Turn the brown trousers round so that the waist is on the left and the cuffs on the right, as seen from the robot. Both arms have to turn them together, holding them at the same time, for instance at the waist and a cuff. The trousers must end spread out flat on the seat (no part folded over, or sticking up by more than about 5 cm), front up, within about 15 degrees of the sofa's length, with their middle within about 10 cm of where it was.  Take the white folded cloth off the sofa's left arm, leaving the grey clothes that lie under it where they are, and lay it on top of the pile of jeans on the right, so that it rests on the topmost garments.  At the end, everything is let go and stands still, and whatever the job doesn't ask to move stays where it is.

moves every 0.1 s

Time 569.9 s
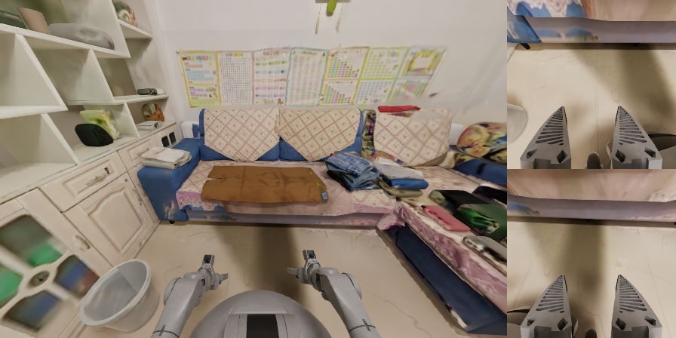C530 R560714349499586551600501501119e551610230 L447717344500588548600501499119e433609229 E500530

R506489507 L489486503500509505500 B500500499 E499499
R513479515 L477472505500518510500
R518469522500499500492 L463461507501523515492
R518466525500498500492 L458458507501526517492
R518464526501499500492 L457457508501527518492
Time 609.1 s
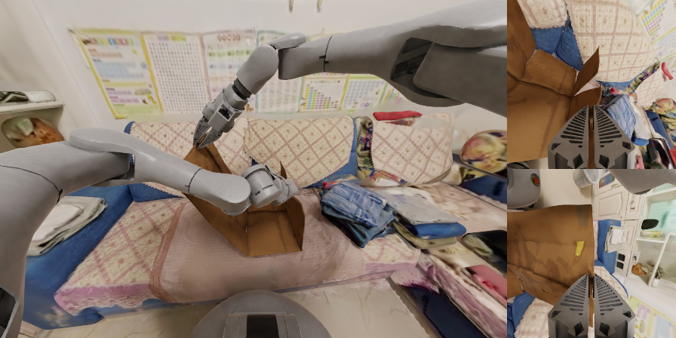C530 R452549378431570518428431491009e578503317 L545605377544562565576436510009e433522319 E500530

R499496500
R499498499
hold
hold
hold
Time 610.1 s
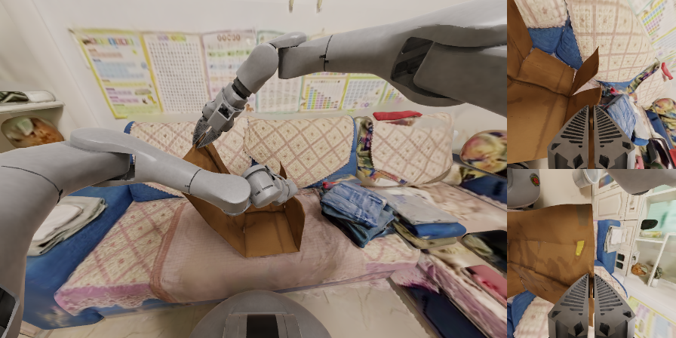C530 R452549378431570518428431491009e578503317 L545605377544562565576436510009e433522320 E500530

hold
hold
hold
hold
hold
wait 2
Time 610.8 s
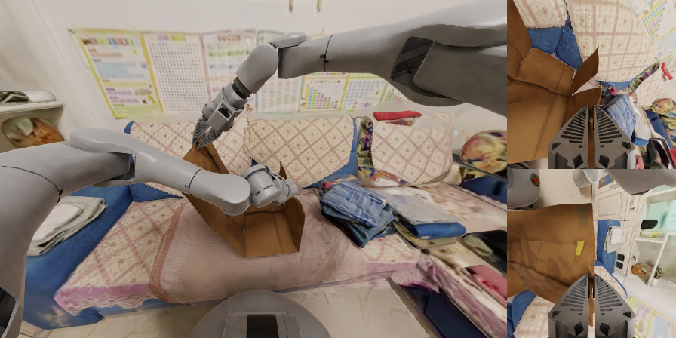C530 R452548378431570518428431491009e578503317 L545605377544562565576436510009e433522320 E500530

hold
R501501502 L513509504499501498492
R502501505500500501491 L526517508499501497492
R503502505 L536530508498502496492
R504504504 L543537507498503495492
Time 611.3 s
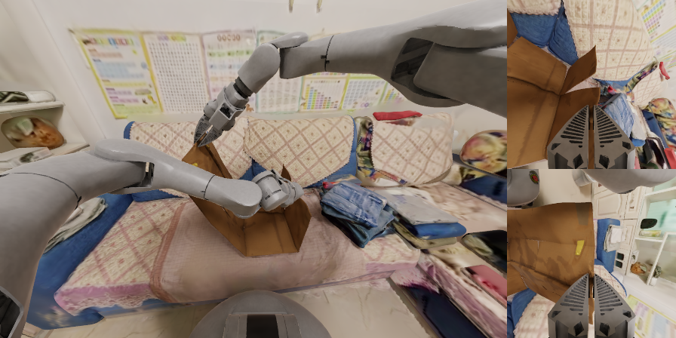C530 R453548379430569519429431490009e579503317 L556612382548559565573432509009e440530321 E500530

R504505503 L543544504498502494492
R504506501 L542547501498501494492
R503507500 L539551499498501495492
R503508500 L532561498497501497492
R504509500 L524572496495500499492e528552487
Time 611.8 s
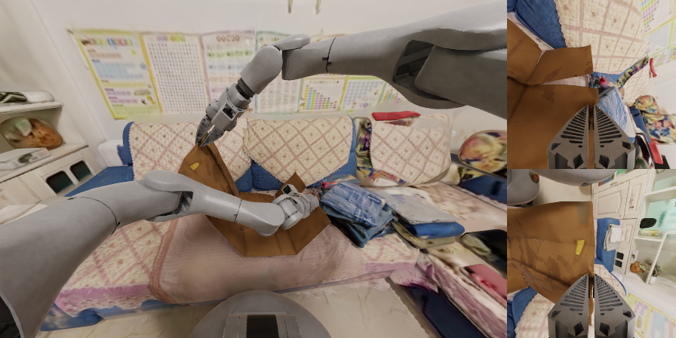C529 R449545379430569519429430490009e575500316 L574625384558550564563423504009e452546319 E500530

R505510500 L518580495494499501492e528552483
R505510501 L517575497496499501492
R505510502 L520564499
R504509501 L518555498498500500492
R504508500 L514550497497500500492e528527478
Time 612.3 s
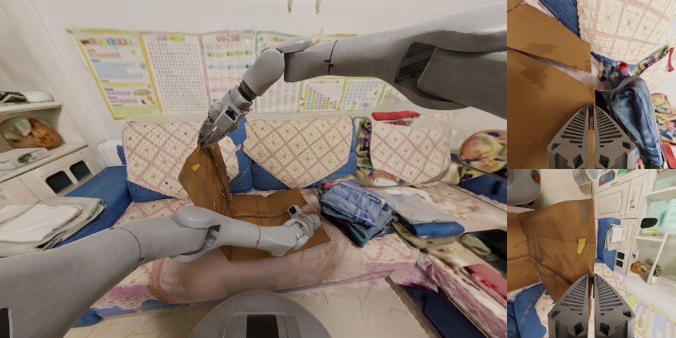C530 R455549381430569519429430490010e581504317 L588658387558552563563423507009e472567312 E500530

R503508500 L509541497497500501492
R503507500 L507536496
R502507499 L504520497
R502507499 L502509496
R501506500 L500504497
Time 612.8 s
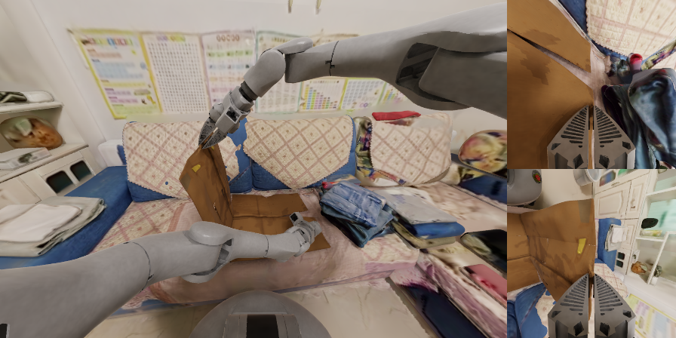C530 R456550380430569519429430490010e582504317 L591668386557554562564423508009e480573306 E500530

R501505500 L499503498
R500504499 L499503498
R500503499 L499503499
R500502499 L499503499
L499502500
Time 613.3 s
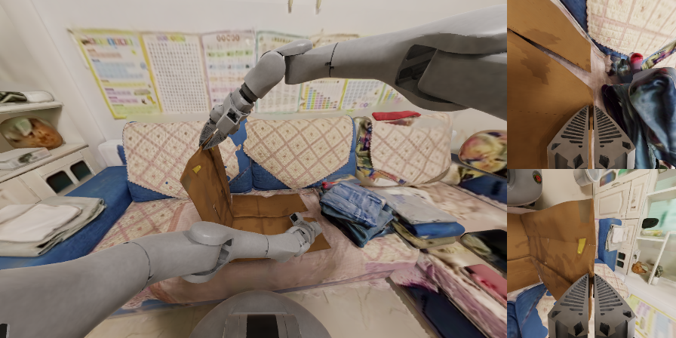C530 R456551380430569519429431491010e582504317 L591668386558554561563423508009e480573306 E500530

L499502500
hold
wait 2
L499501500500500500532
L499501500500500500532
L500500500500500500524
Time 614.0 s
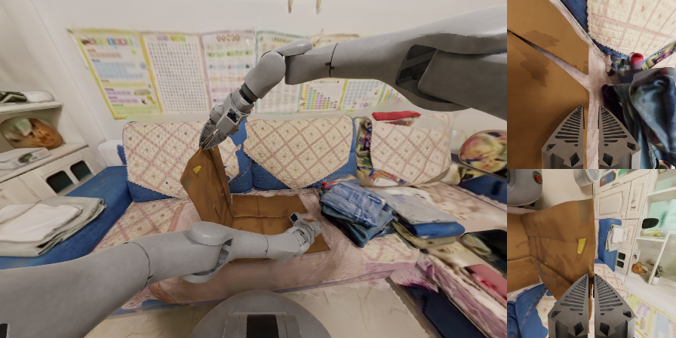C530 R456551380430569518429431491009e582505317 L591668386558554561563423508035e479573306 E500530

L500501500500500500506
hold
hold
hold
L492487495499501502500
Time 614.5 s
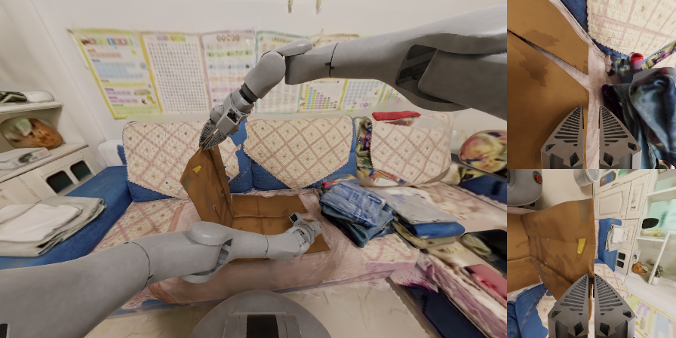C530 R456551380430569518429431491009e582505317 L590668385558555561564423508038e477572307 E500530

L484474490498502503500
L476460481497503505500
L472452472497503506500
L472450459497504506500e452476518
L470453451497504507500e459478512
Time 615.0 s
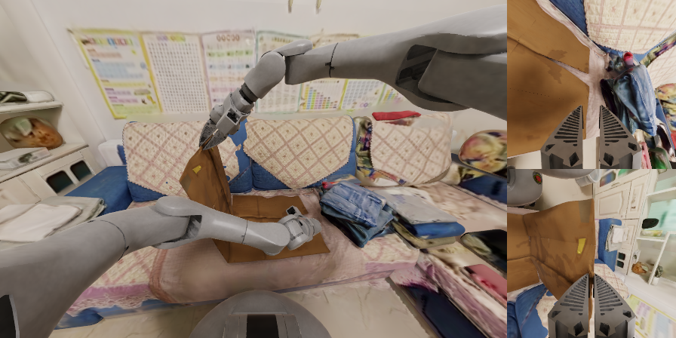C530 R456551380430569518429431491009e582505317 L578651368554566553572432511039e458561317 E500530

L465467443497505510500
L461476442499507513500
L459481443501511517500
L459482444503513519500
L457484445504516520506
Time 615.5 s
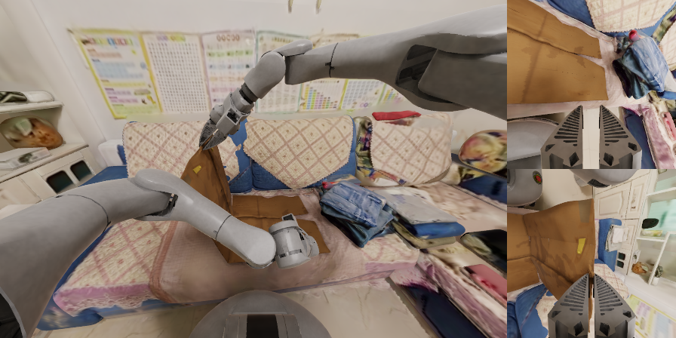C530 R456551380430569518429431491009e582505317 L556645336539582543590457499041e451543321 E500530

L457483446504518520506
L454482454504521520507e530416497
L449485456503522520505e522426491
L443489463501523518507
L438493467499523516505
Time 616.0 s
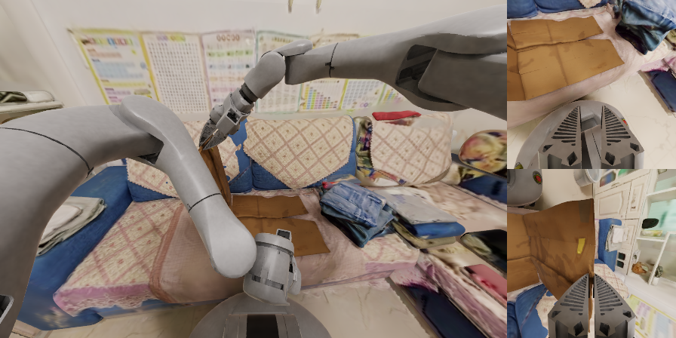C530 R456551380430569518429431491009e582505317 L528641311522592532593491464051e458509319 E500530

L434495473496520513507
L435495477495519511505
L445494485496516507506e477451477
L455494491497514505500e485455476
L478493500500508502500
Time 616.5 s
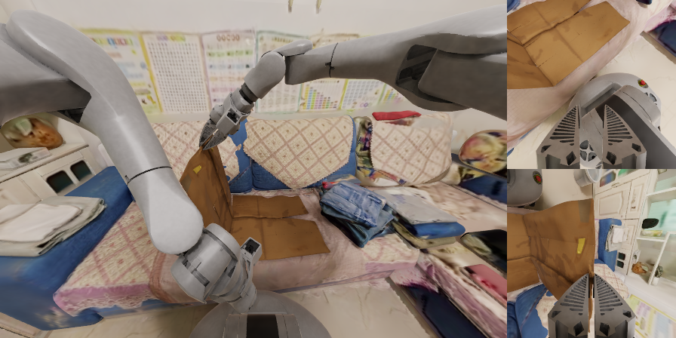C530 R456551380430569518429431491009e582505317 L499641301513597520580501441059e446490312 E500530

L496495503
L503498500
L503499499
L503499500
L503499500
hold
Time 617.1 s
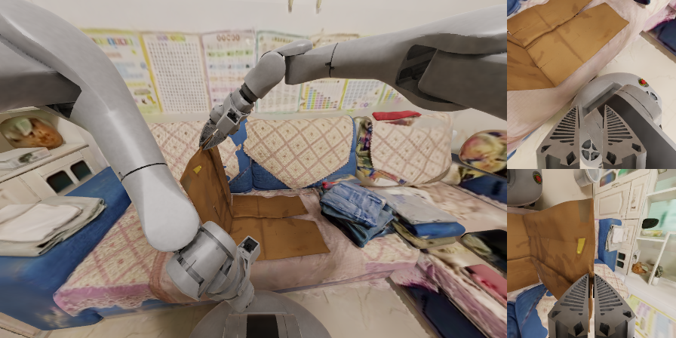C530 R456551380430569518429431491009e582505317 L498640301514597520580501440059e445488310 E500530

hold
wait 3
R510500503 B501504506
R520500504500502500491 B501509511
R526501505 B501514515
R527499506501503500491 B501518518
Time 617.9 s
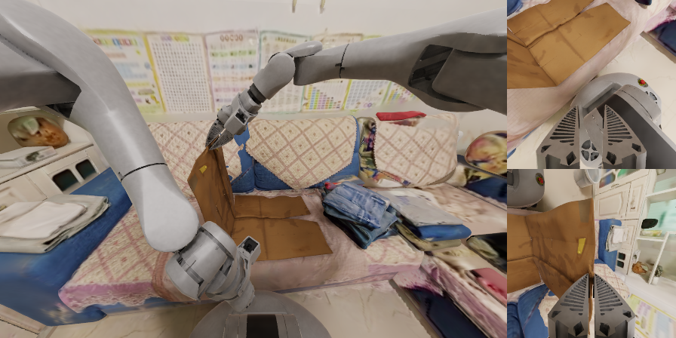C530 R462552381430569519429430492009e587505316 L498640301514597520580501440059e444488310 E500530

R527499506501503500491 B501521518
R527498506501503500491 B501522519
R527499507501503500491 B501522518
R528499506500503500491 B501522519
R528499506500504499491e519506493 B501522519
